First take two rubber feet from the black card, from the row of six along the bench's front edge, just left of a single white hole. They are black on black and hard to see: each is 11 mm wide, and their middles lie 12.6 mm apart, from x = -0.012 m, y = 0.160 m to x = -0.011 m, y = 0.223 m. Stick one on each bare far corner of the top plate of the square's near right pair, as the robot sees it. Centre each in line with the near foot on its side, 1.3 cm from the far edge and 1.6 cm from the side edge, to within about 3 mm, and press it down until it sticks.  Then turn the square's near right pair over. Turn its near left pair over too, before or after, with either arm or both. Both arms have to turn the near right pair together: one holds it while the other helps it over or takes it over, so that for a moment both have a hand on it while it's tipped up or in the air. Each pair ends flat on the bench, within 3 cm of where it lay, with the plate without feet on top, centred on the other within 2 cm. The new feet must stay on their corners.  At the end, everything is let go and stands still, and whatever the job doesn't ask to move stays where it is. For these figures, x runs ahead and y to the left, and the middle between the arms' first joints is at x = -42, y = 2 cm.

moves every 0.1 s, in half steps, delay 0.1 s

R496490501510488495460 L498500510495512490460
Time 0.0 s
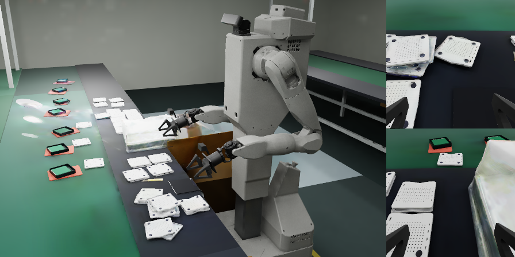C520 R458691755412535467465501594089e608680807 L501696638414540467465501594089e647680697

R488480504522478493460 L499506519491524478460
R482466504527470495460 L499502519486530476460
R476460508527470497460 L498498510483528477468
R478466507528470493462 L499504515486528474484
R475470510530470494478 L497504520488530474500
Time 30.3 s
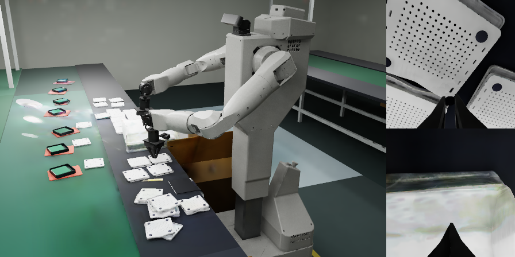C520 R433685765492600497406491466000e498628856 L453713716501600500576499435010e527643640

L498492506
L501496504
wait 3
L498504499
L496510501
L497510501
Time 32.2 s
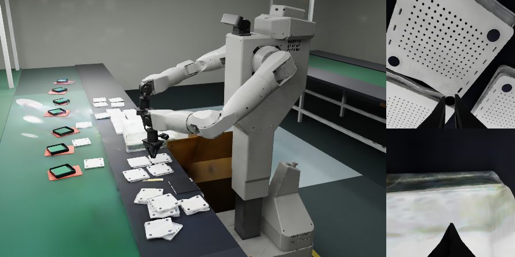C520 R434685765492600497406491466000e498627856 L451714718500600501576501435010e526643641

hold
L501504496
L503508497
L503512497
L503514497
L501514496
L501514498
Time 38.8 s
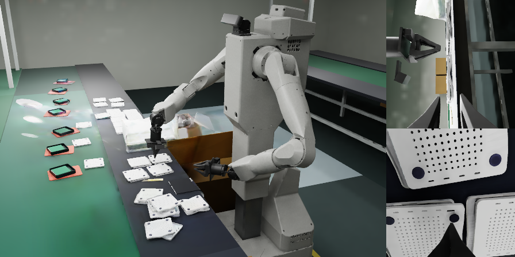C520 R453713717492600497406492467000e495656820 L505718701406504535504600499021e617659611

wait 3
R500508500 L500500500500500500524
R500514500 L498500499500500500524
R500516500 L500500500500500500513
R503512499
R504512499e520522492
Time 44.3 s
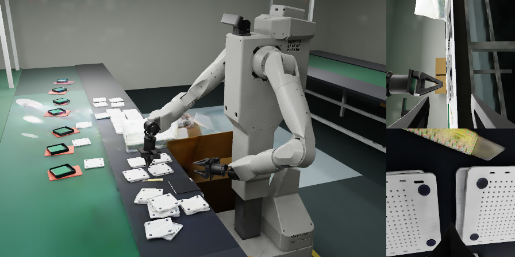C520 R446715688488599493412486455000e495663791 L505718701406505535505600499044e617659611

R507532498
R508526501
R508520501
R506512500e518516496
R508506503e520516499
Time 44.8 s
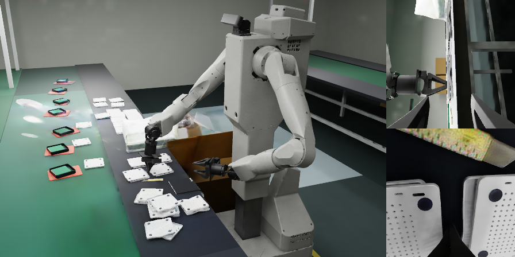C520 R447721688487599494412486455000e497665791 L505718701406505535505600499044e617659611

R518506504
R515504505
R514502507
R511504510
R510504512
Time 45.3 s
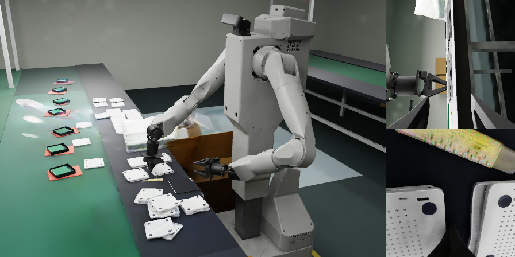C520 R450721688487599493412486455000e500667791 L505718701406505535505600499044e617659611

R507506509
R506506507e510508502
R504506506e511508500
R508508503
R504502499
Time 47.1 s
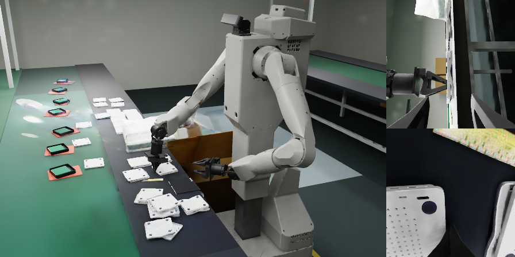C520 R455721691488599493412486454000e503669794 L505718701406505535505600499044e617659611

R519502518e522514516
R524506515
R522502516
R521502518
R521502518
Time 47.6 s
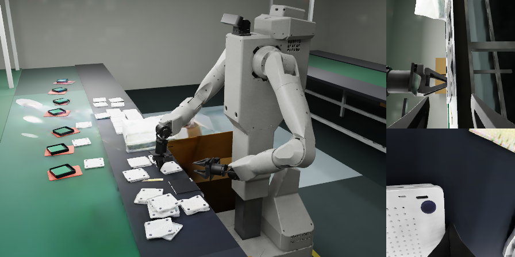C520 R461721694488599493412486454000e507672799 L505718701406505535505600499044e617659611

R519502518e522512516
R519502518e524514515
R526506516
R525502513
R522502516
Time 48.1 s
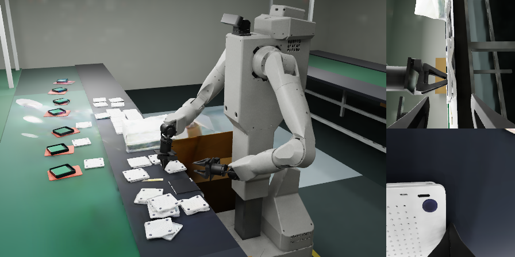C520 R467721697488599493412486454000e511674802 L505718701406505535505600499044e617659611

R510502512
R509502512e519510507
R509500512e521512506
R516504510
R509502505
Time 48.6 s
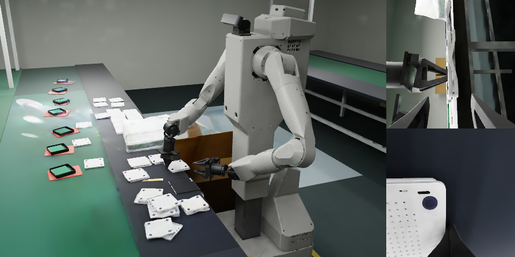C520 R470721700488599493412486455000e514675804 L505718701406505535505600499044e617659611

R509500505
R510500508
R511502510e521510508
R505502508e518510502
R507504505
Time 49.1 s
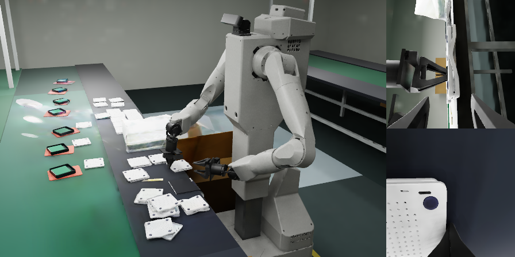C520 R472721701488599493412486455000e516676806 L505718701406505535505600499044e617659611

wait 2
R491494497
R481488493
R476472491499496504500
R474458490497494509500
R465440502495494515500 L483502505500504500500
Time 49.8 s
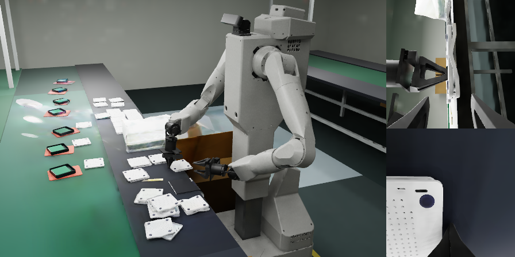C520 R472719701489599493412487453000e516676805 L505718701406505535505600499044e616659611

R460430515494492517500e485486524 L469502508500508500500
R468456518498496512500e493492519 L472500507499506502500
R462468529498506506500 L475494504
R456470539500510500500 L483500505
R449466545500510500500 L483502506
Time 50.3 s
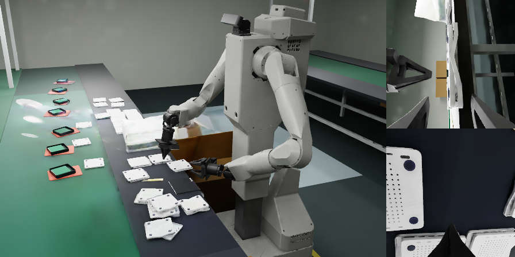C520 R465708705484598490414481452000e512673809 L499718702407504537504600499044e613661612

R439462550501512504500 L482502508
R440460546501512503500 L482500508
R449462541499510502500 L483498506
R463474527499508502500 L488500504
R468480523499506502500 L490500503
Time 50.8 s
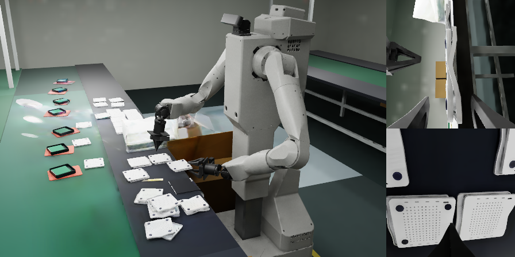C520 R454701715483598492411481459000e509669814 L497719704407504538504600499044e611662613

R472480519499506502500e479478518 L490502503
R472480519e476476519 L490500503
R464476523501506504500 L490500503
R470480517501506504500 L493500502
R479484511 L494500500
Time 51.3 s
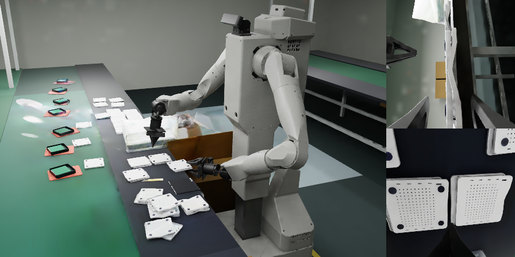C520 R449698720483598493409482463000e505665818 L495719704408504538504600499044e610663614

R482486508 L494500500
R482486508 L493498502
R479486511499504502500e482480515 L493500502
R479486511e479478516 L493500502
R477484511500504506500 L494500500
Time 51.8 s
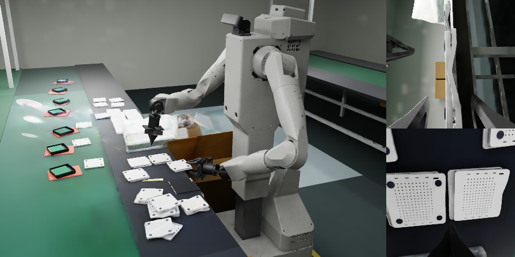C520 R447696722485599493408484464000e504664819 L495719705408504538504600499044e609663614

R484490503500502506500 L496498499
R490492498
R492492499
R492494499
R492494499
R494496498
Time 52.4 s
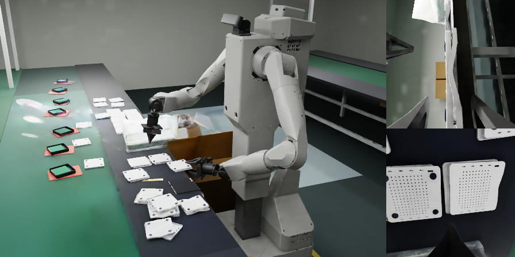C520 R446695723483598494408482465000e502662821 L494719705408504538504600499044e609663614

R496496501
hold
L500500500500500500462
L500500500500500500462
L500500500500500500477
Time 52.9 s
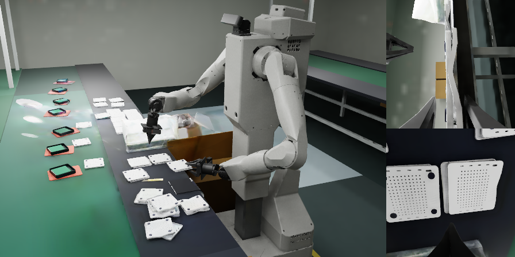C520 R445695723482598494408481465000e502662821 L494719705408504538504600499013e609663614

L500500500500500500494
L500500500500500500494
L500500500500500500494
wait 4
L502482501
L502462501
L489444490498506495490
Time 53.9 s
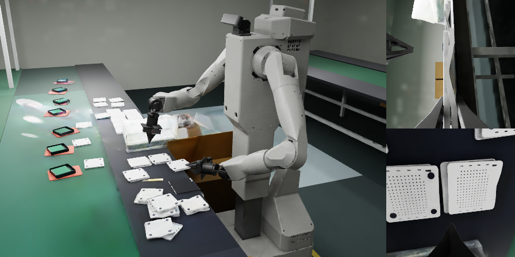C520 R445695722482598494408481465000e502662821 L495717706408506538506600499013e609661612

L475436476496510492490
L461432460493512491490
Re491488507 L456434458493512491490
Re488486509 L462444465494510493490
R499498504 L463448467494510493490
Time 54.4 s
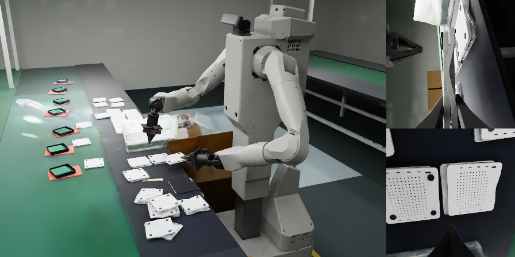C520 R446695722483598494408481465000e501661821 L486703698413516546515599492013e606652603

L465446468493512489490
L468448471495512490490
R503502499 L476462478520500486490
L492486493543488475490e516510508
L509504505561482462490e529524519
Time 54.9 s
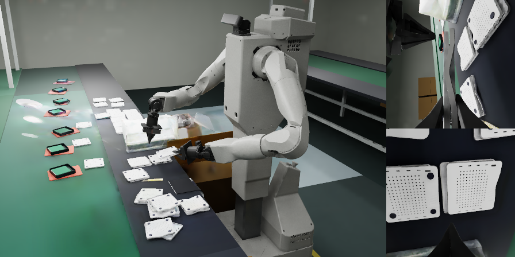C520 R445695722482598494408481465000e501660822 L478693691417522551525597499013e603645598

Re491488507 L520518516545490470490
Re489488507 L515510516548490468490
R497498503 L504498508539490476490
L499494504548484473490
L505498508540490478490
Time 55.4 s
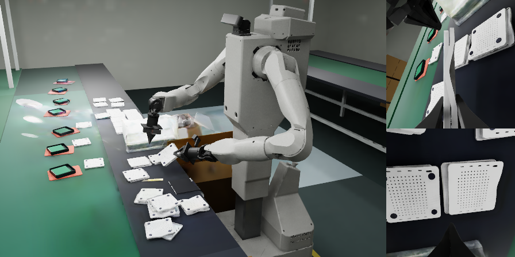C520 R445695722482598494408481465000e500659822 L480695691417524551548577542013e608649601

L509502512549488471490
L507502509539490476490
L504500508549486471490
L504496508540490478490
Re492490505 L502496507548486473490e522522521
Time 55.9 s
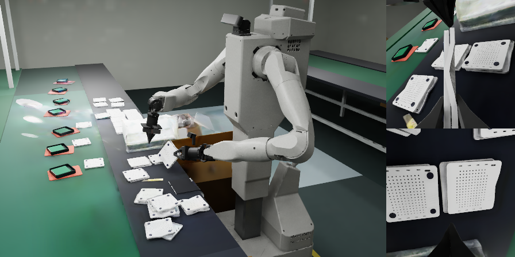C520 R445695722482598494408481466000e499659823 L480695692417524551556541572013e610651603

Re492490505 L505502508539490476490e519520518
R497498503 L510506512550488469490
R498498499 L512506515539492476490
L502496505549486471490
L504498508539490476490
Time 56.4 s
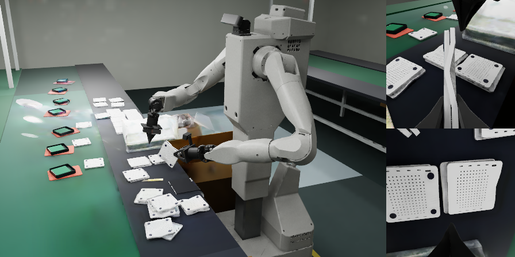C520 R445695722482598494408481465000e499658823 L480695692418524551552496586013e614655606

L502496507549486471490e521522525
L505500508539490476490
L510506514550486469490
L512506515539490476490
L505498508551486472490
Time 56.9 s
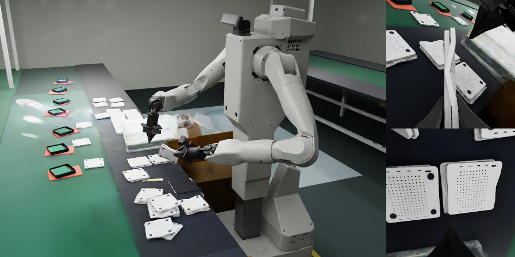C520 R445695722482598494408481465000e498658823 L480695691417525551535452580013e617659610

Re492490505 L505498508541490476490
Re492490505 L502498507550486469490
R494496504 L505502508539490476490
R497498501 L505500510549486471490e523526536
L505502508538490478490e521522531
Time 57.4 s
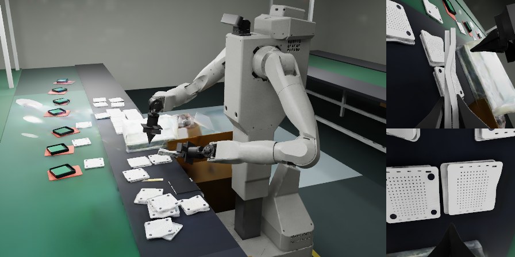C520 R445695722482598494408481465000e498657824 L480694691417524551510418557013e620662615

L508502514551486472490
L510506514539492476490
L504500508539490476490
L504500508546488472490
L480518503531482479490
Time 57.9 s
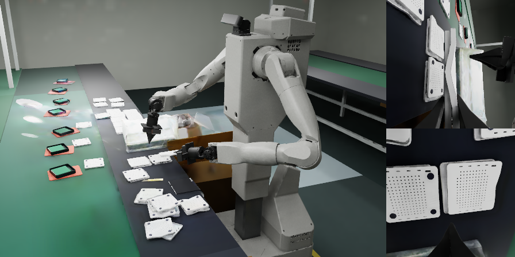C520 R445695722482598494408481465000e498656824 L480695691418525551485404522013e624667621

L462546505505482487490e486546561
L465544509496486492490e484540556
R500530500502500494500 L465528509501488498490
R500556500504500489500 L468528505499490497490
R500552500503500491500 L475526497499490496490
